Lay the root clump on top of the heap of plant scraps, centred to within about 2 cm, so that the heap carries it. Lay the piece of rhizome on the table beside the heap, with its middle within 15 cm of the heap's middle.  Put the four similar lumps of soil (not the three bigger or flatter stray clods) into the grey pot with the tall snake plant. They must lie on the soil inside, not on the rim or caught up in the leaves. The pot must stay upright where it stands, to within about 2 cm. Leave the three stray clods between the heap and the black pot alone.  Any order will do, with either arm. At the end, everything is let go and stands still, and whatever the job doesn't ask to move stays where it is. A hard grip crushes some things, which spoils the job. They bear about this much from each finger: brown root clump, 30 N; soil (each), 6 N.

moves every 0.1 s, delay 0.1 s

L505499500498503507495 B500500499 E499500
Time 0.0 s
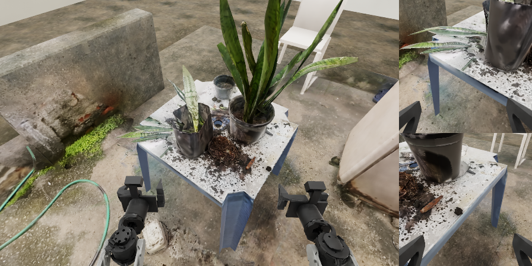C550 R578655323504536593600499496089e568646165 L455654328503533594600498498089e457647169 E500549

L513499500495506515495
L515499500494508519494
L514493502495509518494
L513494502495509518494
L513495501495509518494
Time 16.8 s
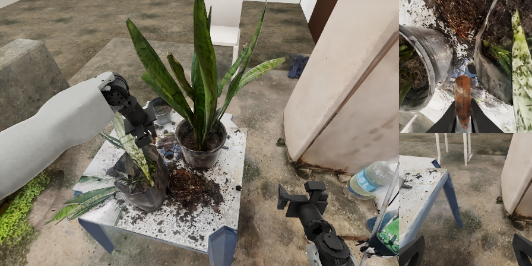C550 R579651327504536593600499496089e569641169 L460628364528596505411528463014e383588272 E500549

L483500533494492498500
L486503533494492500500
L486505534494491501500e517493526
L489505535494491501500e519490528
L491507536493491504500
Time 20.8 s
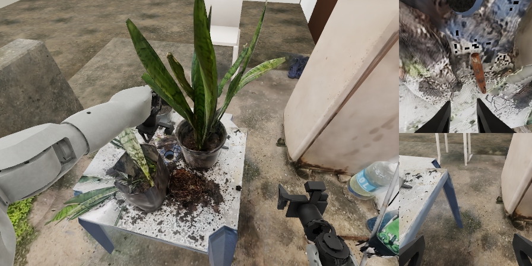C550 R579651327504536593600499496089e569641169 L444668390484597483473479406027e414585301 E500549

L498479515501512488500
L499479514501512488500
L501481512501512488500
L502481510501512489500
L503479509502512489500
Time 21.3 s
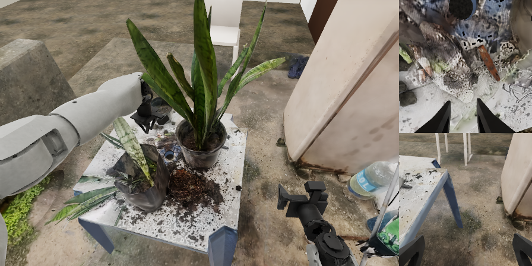C550 R579651327504536593600499496089e569641169 L446659396501599485449488415027e412581302 E500549

L504478509503512488500
L501485506502506493500
L497494502
L498499500
hold
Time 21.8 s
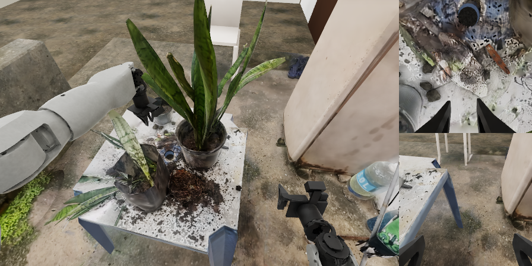C550 R579651327504536593600499496089e569641169 L448652399511599488440497420027e410579302 E500549

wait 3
L496480507499501495500
L492460515498502491500
L486446517499502489500
L486438517502502488500
L485442506502502487500
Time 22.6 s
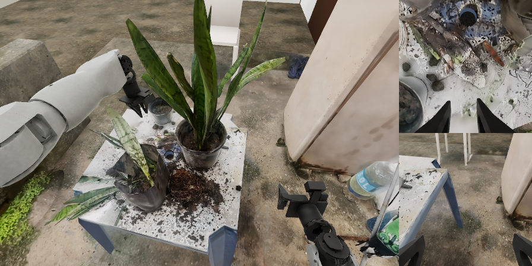C550 R579651327504536593600499496089e569641169 L443635403524596485438503422027e408574302 E500549

L480448497502502487500
L480457480503501490500e457480475
L484465465504500492500e444482463
L495481457504499496540e446487458
L504489456504498497540e452492459
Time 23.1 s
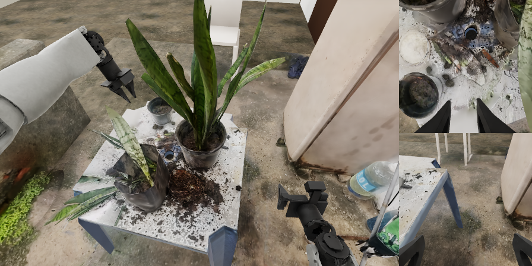C550 R579651327504536593600499496089e569641169 L439616395539591489438517423041e395567294 E500549

L508497456503498500540e460494461
L513505459502498502528
L516508465502498503517
L517510468502498504506
L521511468502498504500
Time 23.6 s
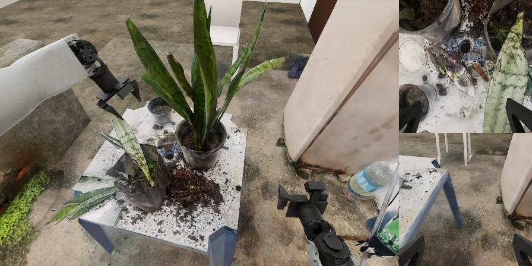C550 R579651327504536593600499496089e569641169 L444616378537593496442519421089e380565280 E500549

L523510470502498504500
L524510470501498504500
L522510471501498505500
L522510471501498505500
L523509471501498505500
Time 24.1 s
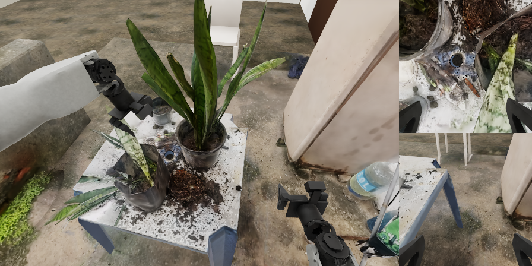C550 R579651327504536593600499496089e569641169 L456621364529596500444516419089e376566275 E500549

L523509470501498505500
L523508470501499505500
L523508470501499505500
L523508470501499506500e502510500
L523508470501499506500e504511501
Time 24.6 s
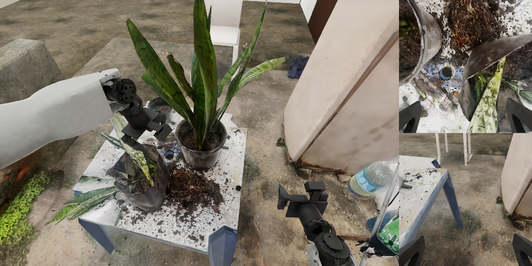C550 R579651327504536593600499496089e569641169 L466625350519598503447513416089e376567274 E500549

L524512467500499506500
L526512471500500506500
L529513473500501507500
L529513476500501507500
L529519485500502507500
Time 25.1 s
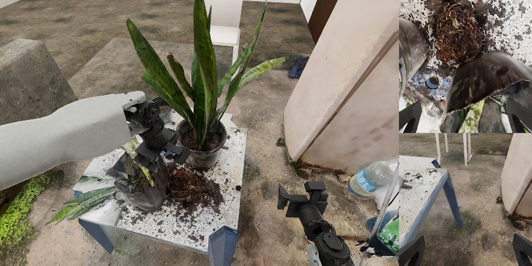C550 R579651327504536593600499496089e569641169 L476632337506600504448507415089e380571278 E500549

L527525495501502507500
L526528499501502507500
L520531504500501505500
L514533506499501503500
L510534506499500503500
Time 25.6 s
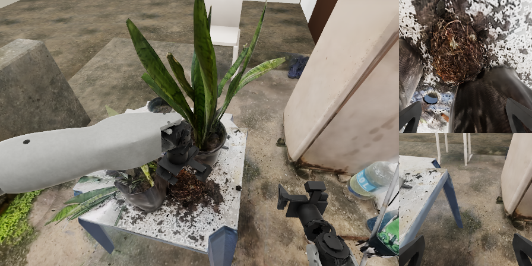C550 R579651327504536593600499496089e569641169 L486645337497600505446502416089e389577286 E500549

L507523503
L505518502
L503517502e506516497
L503517502501501500500e506517496
L502518499
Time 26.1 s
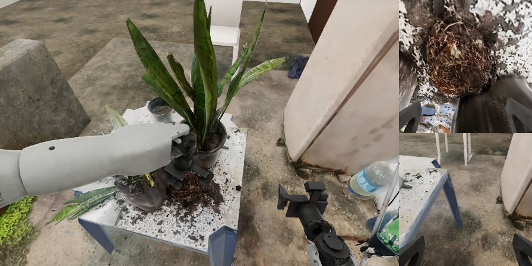C550 R579651327504536593600499496089e569641169 L486655339494600506447502415089e393582287 E500549

L503515497
L503511500
L503509501
L502509501
L502509500
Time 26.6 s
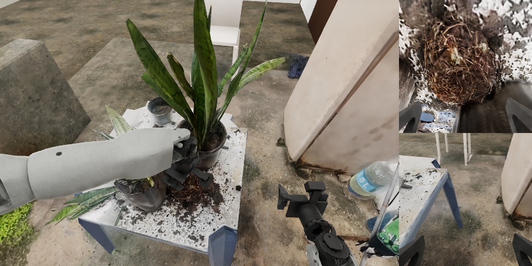C550 R579651327504536593600499496089e569641169 L486660339494600505447501415089e394586287 E500549

L502508500500501501500e505510498
L503505500e504509499
L503505496
L503502498
L502501499
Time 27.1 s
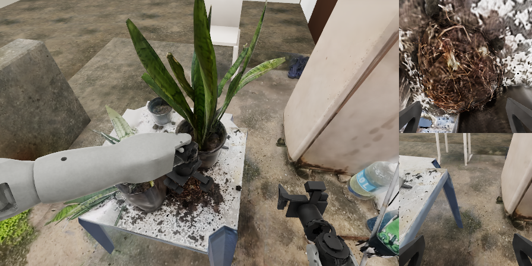C550 R579651327504536593600499496089e569641169 L486663338493600505446500416089e395588286 E500549

L502500500
L502500500
L502500500
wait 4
L499515502
L499529503
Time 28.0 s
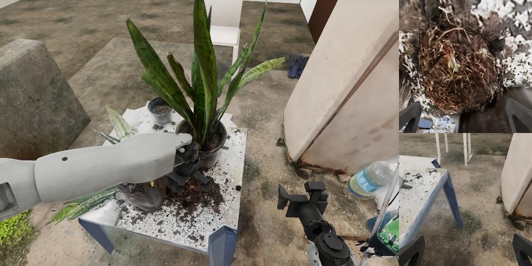C550 R579651327504536593600499496089e569641169 L487664339493600505446500416089e396589286 E500549

L499531502
L499529497
L499526499499501500500
L499521501e505516493
L499516501e504515493
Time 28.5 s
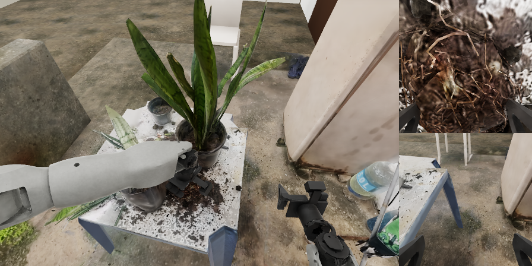C550 R579651327504536593600499496089e569641169 L486676340493600505445500416089e398594285 E500549

L500511497499500500494
L500506497499500500494
L501501499500500500489
L500501500501500500489
L500500501501500499489
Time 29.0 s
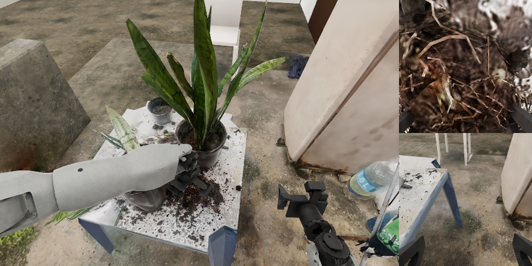C550 R579651327504536593600499496089e569641169 L486679340493600504446499416075e399597283 E500549

L501500501501500499489
L500500501501500500489
L500500501500500500489
L499500501500500500489
L500500500500500500489
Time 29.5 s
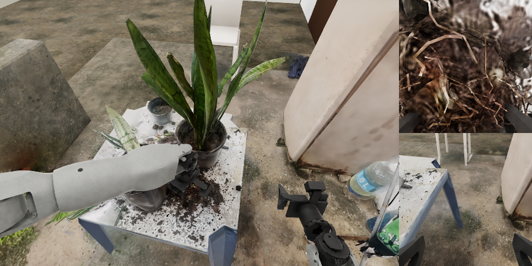C550 R579651327504536593600499496089e569641169 L486679340493600504446500416070e399597283 E500549

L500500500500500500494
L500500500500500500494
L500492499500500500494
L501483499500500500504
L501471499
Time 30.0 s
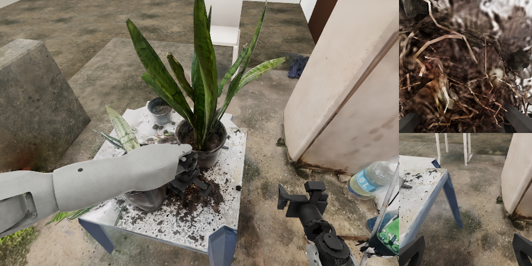C550 R579651327504536593600499496089e569641169 L486678339493600504445499417069e398596284 E500549

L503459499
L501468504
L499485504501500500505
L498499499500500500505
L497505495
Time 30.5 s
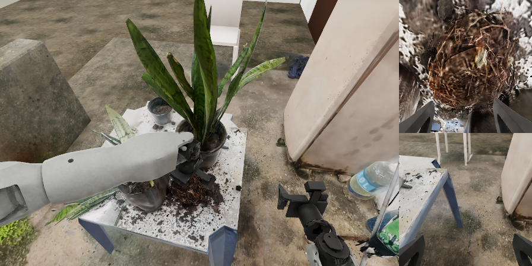C550 R579651327504536593600499496089e569641169 L489665341495600506444502417059e397592286 E500549

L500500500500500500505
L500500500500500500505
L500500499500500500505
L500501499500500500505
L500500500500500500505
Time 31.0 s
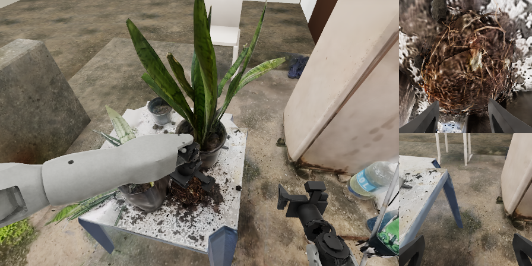C550 R579651327504536593600499496089e569641169 L488666340494600506444501417050e397592285 E500549

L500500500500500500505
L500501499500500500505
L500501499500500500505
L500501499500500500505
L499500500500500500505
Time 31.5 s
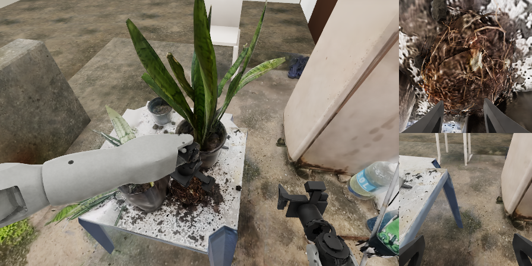C550 R579651327504536593600499496089e569641169 L488666340494600506444502417040e397592285 E500549

L499500500500500500505
L499500500500500500505
L500500500500500500505
L500500500500500500505
L500500500500500500505
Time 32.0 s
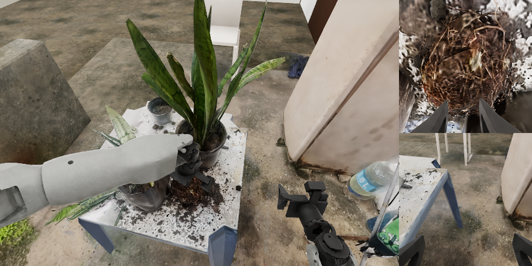C550 R579651327504536593600499496089e569641169 L488666340494600506444501417031e397592285 E500549

L500500500500500500505
L500500500500500500505
L500501500500500500505
L500500500500500500505
L500500500500500500505
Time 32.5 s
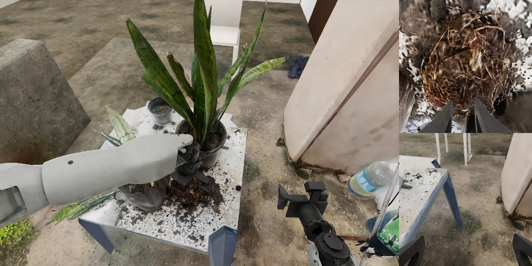C550 R579651327504536593600499496089e569641169 L488666340494600506444502417021e397592285 E500549

L500500500500500500505
L500500500500500500504
hold
L500500500500500500504
hold
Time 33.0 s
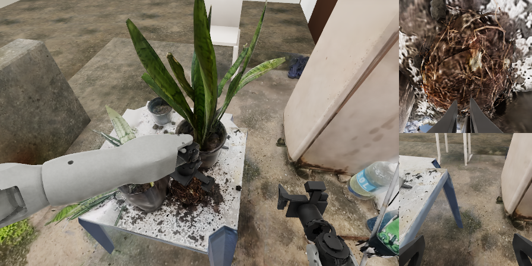C550 R579651327504536593600499496089e569641169 L488666340494600506444502417011e397592285 E500549

L500500500500500500504
L500500500500500500504
hold
L500500500500500500504
hold
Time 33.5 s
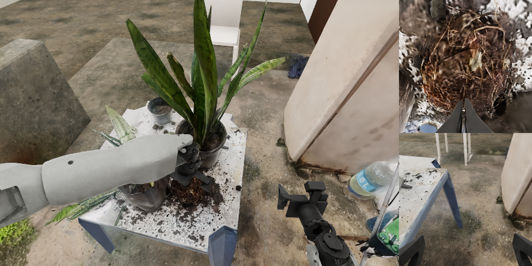C550 R579651327504536593600499496089e569641169 L488666340494600506444502417001e397592285 E500549

L500500500500500500504
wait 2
L501499499500507502540
L502499498500514503540
L503498497500517503540
L504494500500517503540
